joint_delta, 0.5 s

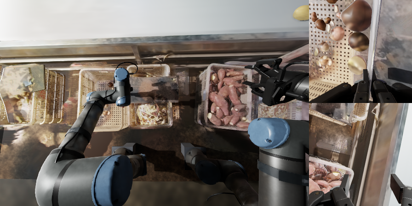R joints -95 -73 -105 -61 108 -109, 480 -368 708, 52 26 -82, 79 23 57, 62. L joints -84 -107 -117 -50 105 -3, 493 263 321, -10 25 -96, 12 -96 -26, 4. Camera 308 3 1171, 12 3 -99, 0 -100 -3

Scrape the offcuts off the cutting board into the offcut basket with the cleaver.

R500500500500500500499 L537506489516502544496
